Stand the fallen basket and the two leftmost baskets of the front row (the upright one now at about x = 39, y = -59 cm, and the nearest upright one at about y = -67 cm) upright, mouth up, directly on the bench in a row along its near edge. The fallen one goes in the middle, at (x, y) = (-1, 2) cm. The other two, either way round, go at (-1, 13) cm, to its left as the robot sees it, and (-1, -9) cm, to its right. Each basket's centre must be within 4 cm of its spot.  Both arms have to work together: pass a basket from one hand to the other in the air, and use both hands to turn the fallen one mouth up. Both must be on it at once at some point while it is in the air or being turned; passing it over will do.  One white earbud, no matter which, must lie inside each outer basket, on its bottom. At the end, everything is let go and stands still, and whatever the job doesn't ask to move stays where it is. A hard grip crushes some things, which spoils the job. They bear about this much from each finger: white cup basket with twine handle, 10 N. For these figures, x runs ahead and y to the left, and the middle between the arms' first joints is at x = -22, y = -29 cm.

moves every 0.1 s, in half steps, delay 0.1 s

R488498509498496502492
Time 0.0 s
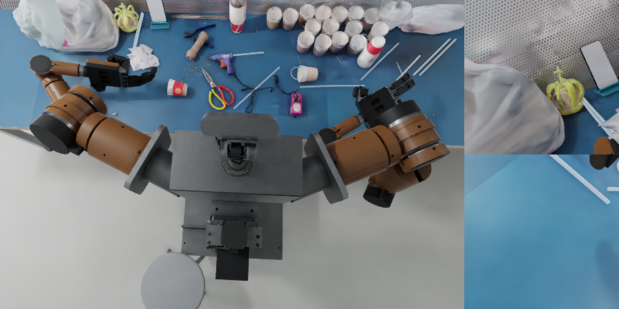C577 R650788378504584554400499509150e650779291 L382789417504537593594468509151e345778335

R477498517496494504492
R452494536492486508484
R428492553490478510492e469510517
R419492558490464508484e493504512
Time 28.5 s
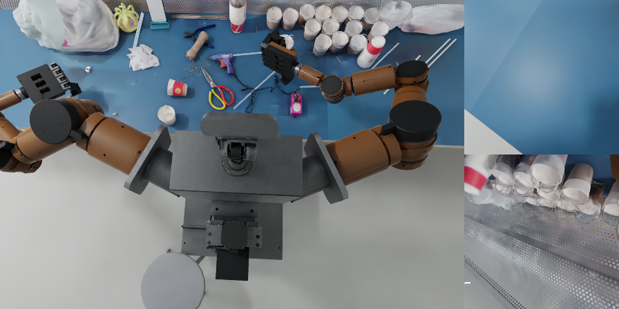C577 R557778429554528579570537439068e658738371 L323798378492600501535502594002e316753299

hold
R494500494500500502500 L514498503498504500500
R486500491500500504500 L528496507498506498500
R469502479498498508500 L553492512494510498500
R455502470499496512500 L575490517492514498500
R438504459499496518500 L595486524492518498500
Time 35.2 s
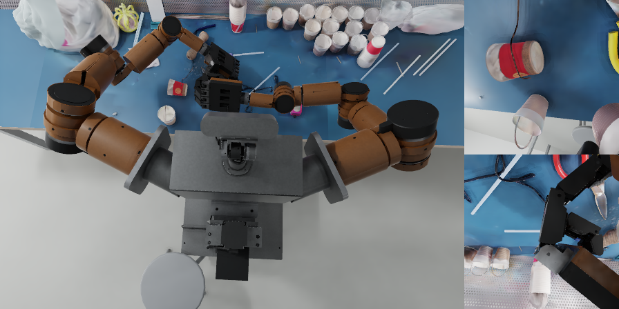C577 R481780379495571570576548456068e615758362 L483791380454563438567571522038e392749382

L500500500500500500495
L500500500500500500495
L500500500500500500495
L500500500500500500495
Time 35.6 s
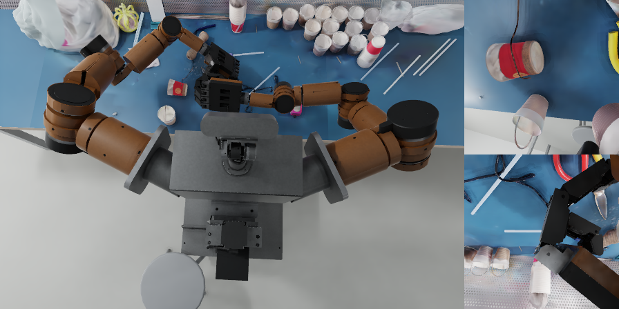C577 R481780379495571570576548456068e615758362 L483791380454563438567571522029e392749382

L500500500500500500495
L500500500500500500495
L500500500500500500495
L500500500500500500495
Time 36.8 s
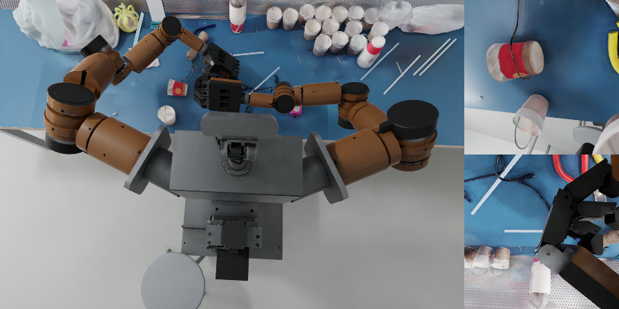C577 R481780379495571570576548456068e615758362 L483791380454563438567571522000e392749382

L500500500500500500508
R500500500500500500526
R500500500500500500526
R500500500500500500509
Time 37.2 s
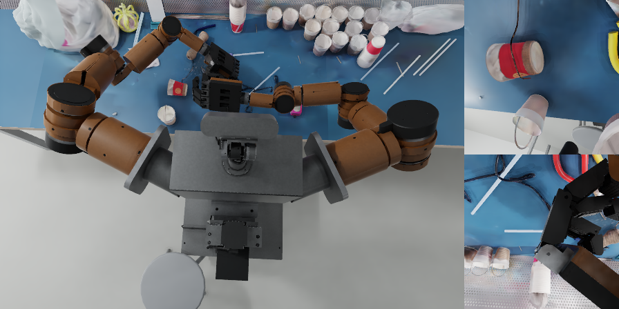C577 R481780379495571570576548456089e615758362 L483791380454563438567571522000e392749382

hold
R502494494
R501486486
R501470468
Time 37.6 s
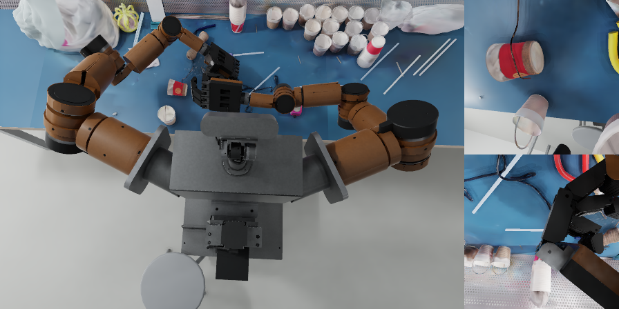C577 R481779378496571570576548456094e615758362 L483791380454563438567571522000e392749382

R502458454
R514454449502502502500e493478516
R524450453506506504500e494490506
R546456464510516508500 L486496507
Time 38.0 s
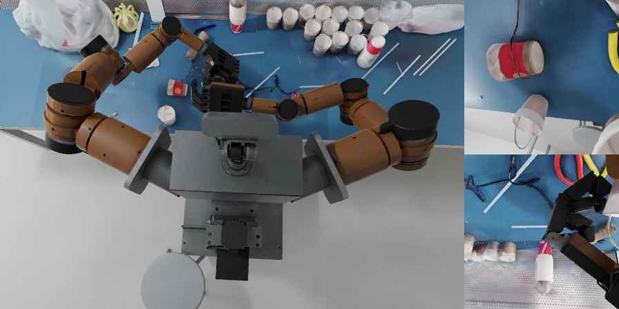C577 R483769370496569572574550456094e614756363 L483791380454563438567571522000e392749382

R565460477516522509500 L474492511500502498500
R579464482519528511500 L445486523500504498500
R587462486521532515500e514550451 L421480532498504496500
R592468490521530513500 L402474543498506494500
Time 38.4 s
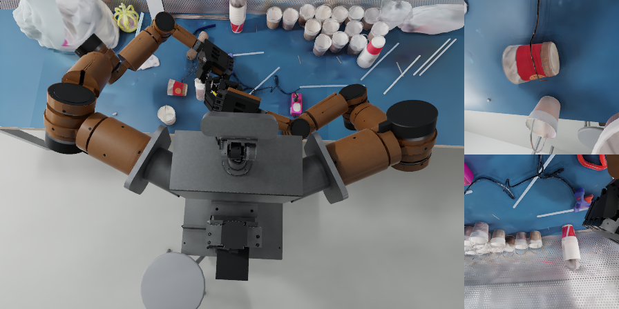C577 R499759366506558581560562450094e616761359 L474788384453563438569570519000e386748384

R596472498522528509500 L390470547498506496500
R597486514520524503500 L386468547500506494500
R597500526516520499500 L384470545500510492500
R596510538514516493500 L381474529502518490500e472482509
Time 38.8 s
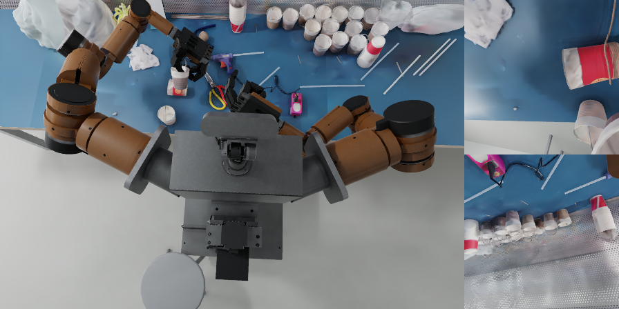C577 R520754367520545587547574451094e624768352 L450782393452565441573567514000e375744387

R594518546511514487500 L381476515503526484500
R591524554507510486500 L395490489505534478500
R587528556505506486500 L414498468509540476500
R587532560505506482500 L434510453511542475500
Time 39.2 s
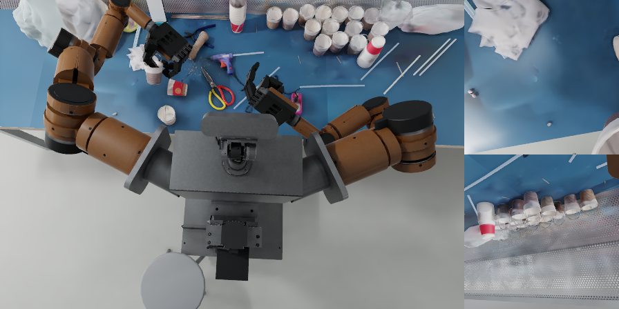C577 R539758377531536588549573453094e643767350 L426779393450574456584555498000e370741387

R585536564505506480500 L449514446511542475500
R583538566503504480500 L461518438511544475500
R579538566503502480500 L469520433511544475500
R577538567503502478500 L475524429511544475500
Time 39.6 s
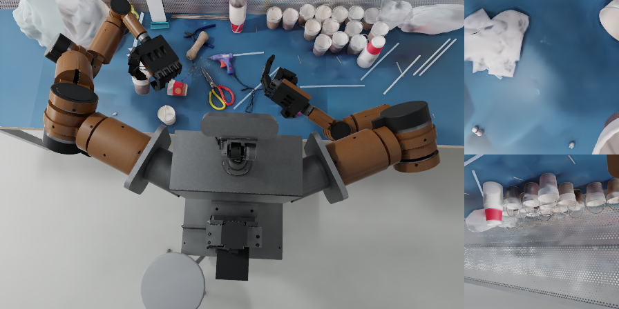C577 R556766391537529588558567453094e666761345 L416782381455587479588539473000e365746384

R577538569503502478500 L479524429511544475500
R577538569503502478500 L479524427513544475500e463506482
R577538569503502476500e555446487 L477524427513542475500e457498484
R575538569501500478500e549450486 L473524429511542477500
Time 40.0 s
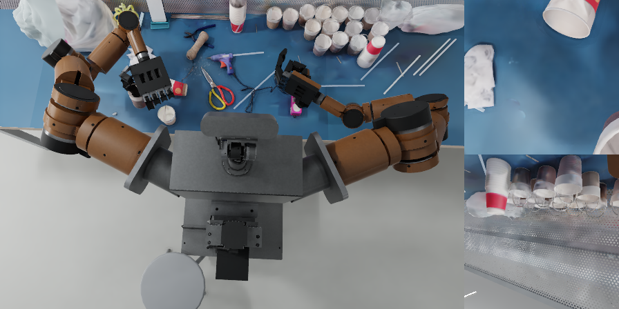C577 R572775405542521588568557454094e681747347 L411787366471596501581526447000e359750379

R575538569501500478500 L477528431511542477500
R575534569503500478500 L484546449509532484500
R573536567503500478500 L488560464506520490500e483504487
R561528557503502480500 L493560480502510494500e488498495
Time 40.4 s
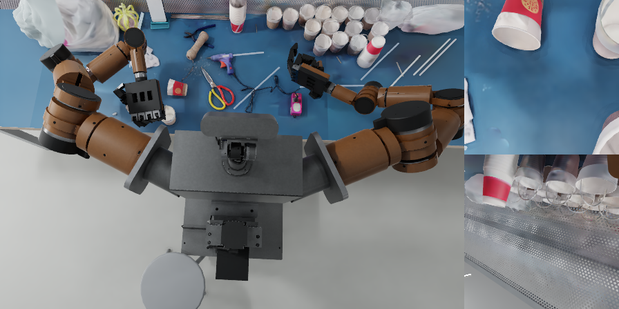C577 R588784419544515588576545454094e688736346 L407795353488598514568519429000e355753375

R548520546503502486500 L494556496
R533516531502500490500 L498538500
R523510521502500492500 L500522498
R510502510 L500510498
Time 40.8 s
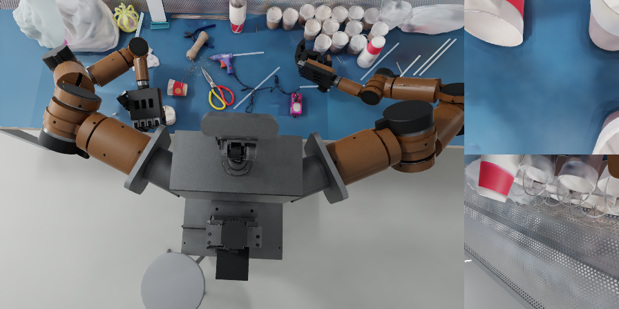C577 R597789427546509588580538454094e690731348 L407805352489598515566518427000e354754374

R502500502 L500502500e496488508
Le496488508
hold
hold
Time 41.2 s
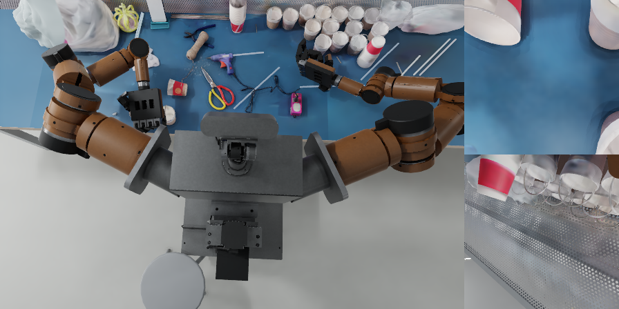C577 R598789428546508588581537454094e690730348 L407806352489598515566518427000e354753374

hold
hold
hold
L500500500500500500540
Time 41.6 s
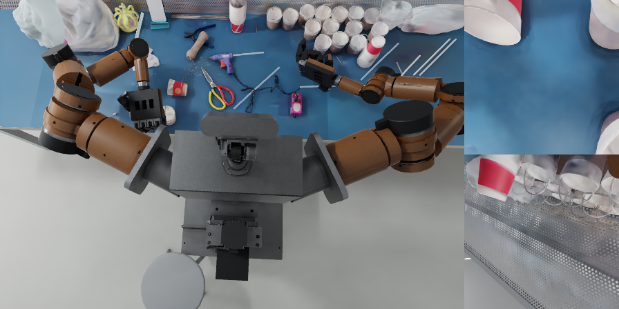C577 R598789428546508588581537454094e690730348 L407806352489598515566518427000e354753374

L500500500500500500540
L500500500500500500516
hold
L500486500e493476514
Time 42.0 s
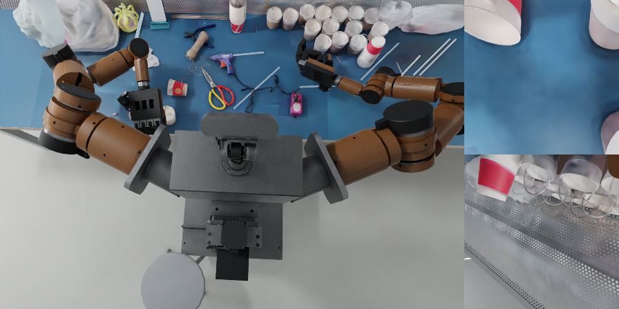C577 R598789428546508588581537454094e690730348 L407806352489598515566518427043e353752375

L500472500e491470516
L498440502500498502500
L500414502
L490420510494478498500
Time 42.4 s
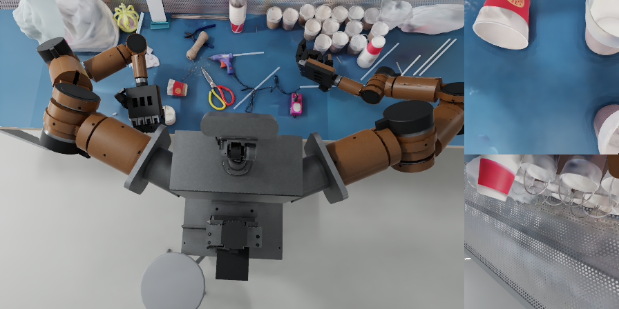C577 R598789428546508588581537454094e690730348 L406796352488598514567519428043e350746377

L481432519490458496500
L475456521488452499500
L473476519486450501500
L473482519484450501500
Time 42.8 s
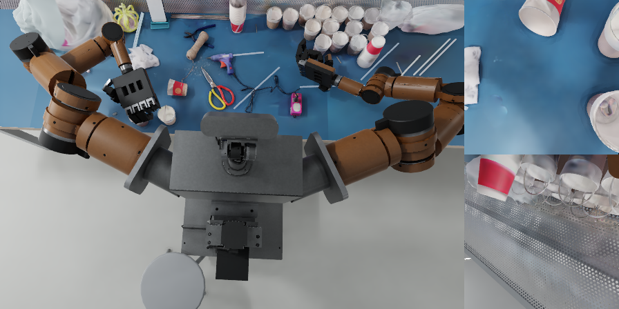C577 R598789428546508588581537454094e690730348 L403783355488599503586512450043e335735374

L473482519484450501500
L473482519486450501500
L473484519484456503500
L480494509488480505500
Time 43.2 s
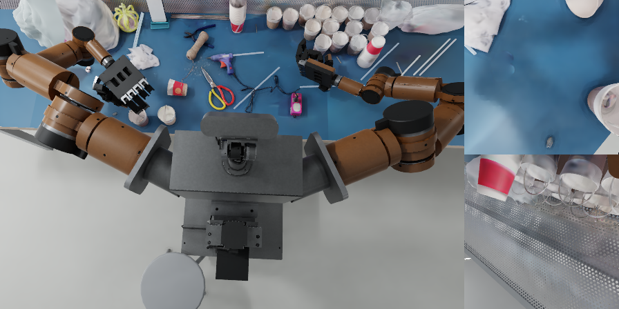C577 R598789428546508588581537454094e690730348 L399779360491599487599507484043e321721366

L494500502e494502494
hold
hold
hold
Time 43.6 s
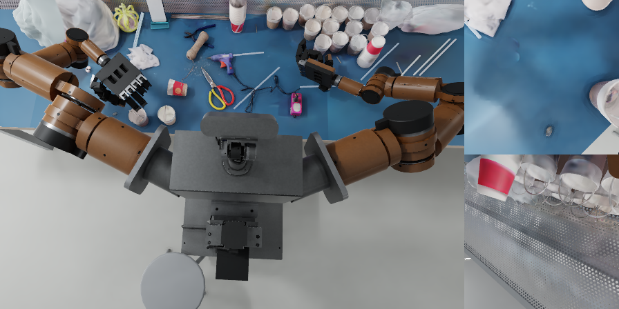C577 R598789428546508588581537454094e690730348 L397779361490598484599508489043e319719365

hold
hold
hold
L505502512504494500518
L511504524506490498518
